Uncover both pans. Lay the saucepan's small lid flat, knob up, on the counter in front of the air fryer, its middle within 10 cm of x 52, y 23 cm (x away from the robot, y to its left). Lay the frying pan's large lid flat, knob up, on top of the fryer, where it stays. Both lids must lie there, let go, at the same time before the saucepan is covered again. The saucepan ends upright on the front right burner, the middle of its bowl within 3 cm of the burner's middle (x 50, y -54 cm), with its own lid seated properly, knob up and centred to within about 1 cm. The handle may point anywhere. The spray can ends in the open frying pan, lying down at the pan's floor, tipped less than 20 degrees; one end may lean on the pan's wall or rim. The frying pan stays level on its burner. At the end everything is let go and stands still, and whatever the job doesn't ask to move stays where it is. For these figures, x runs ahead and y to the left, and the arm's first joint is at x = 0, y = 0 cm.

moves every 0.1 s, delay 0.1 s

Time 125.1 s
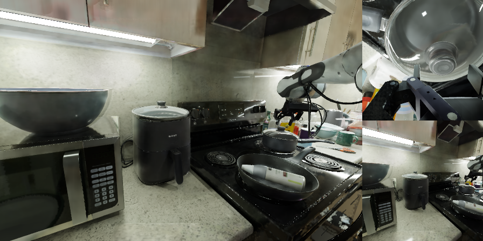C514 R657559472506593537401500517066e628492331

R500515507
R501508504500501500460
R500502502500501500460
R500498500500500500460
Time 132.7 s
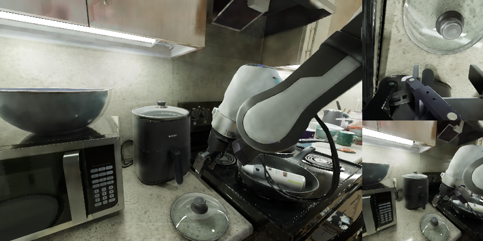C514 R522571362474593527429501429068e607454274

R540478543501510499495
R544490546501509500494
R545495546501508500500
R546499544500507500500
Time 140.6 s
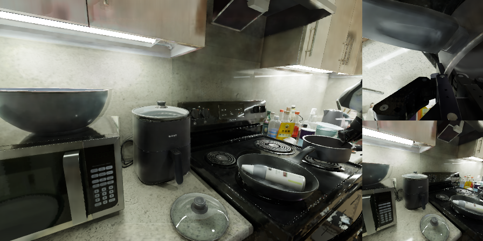C514 R712573435501589545400500502007e645478315

R500522500
R501517501
R500507500500500499534
R501505499500500499534
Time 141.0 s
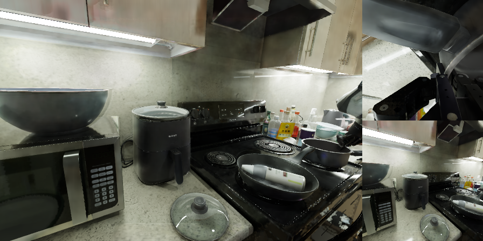C514 R712579435500589545400499503007e646480317

R501504499500500499533
R500504499500500500523
R500504499500500500514
R500504499499499500505
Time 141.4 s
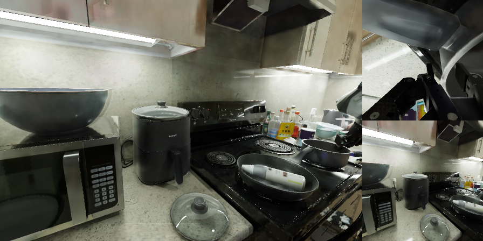C514 R712580435501589546400499503038e646480317

R500503500
hold
hold
hold
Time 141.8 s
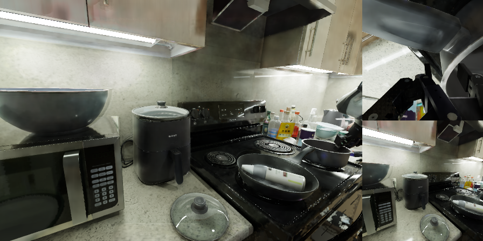C514 R712580435501589545400500502041e646481317

R500487493
R499473486
R480459480499498500500
R462457480499495499500
R446464486498494498500
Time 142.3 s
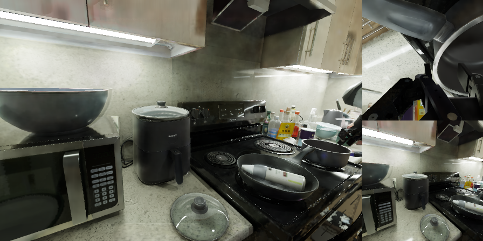C514 R710571431500589545400499501041e644474312

R443471488498493499500
R441480488497493499506
R439482488498493499506
R437489487498493498507
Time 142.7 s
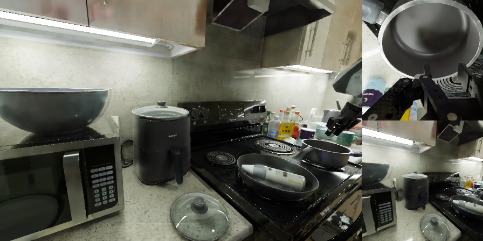C514 R686557426496590543401501490042e634463300

R436493487498492499500
R438501486498493499500
R438503486498493499500
R437504485498493498500
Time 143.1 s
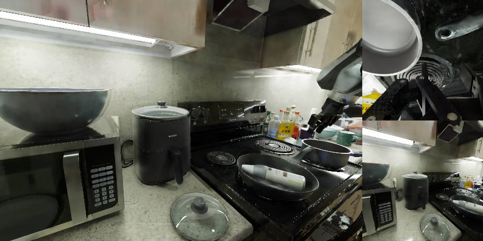C514 R656554421492592538403502477049e627457289

R436504485498493499500
R438503484499493499505
R439504482499492499505
R439504479499492498506
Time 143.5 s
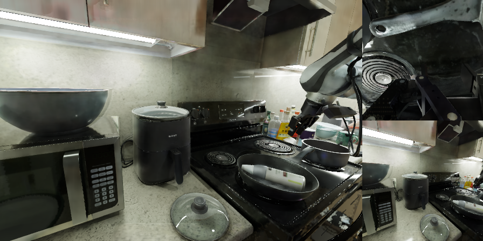C514 R629555415490593535406503465052e622455282

R439503478498493499500
R441503476498493499500
R441504474498493499500
R442504471498493499500
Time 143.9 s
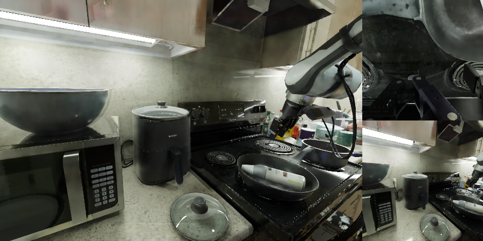C514 R606557407488594532410503456055e619453277

R442503470498492499500
R444503469498492499505
R445504467498493499505
R446504464498493499506
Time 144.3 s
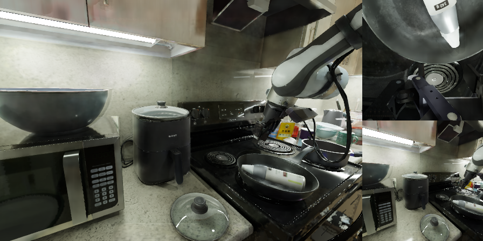C514 R581558395486595527416503445056e617452271

R447503463498493499500
R448502462498493499500
R449503462498492499500
R449504460498492499500
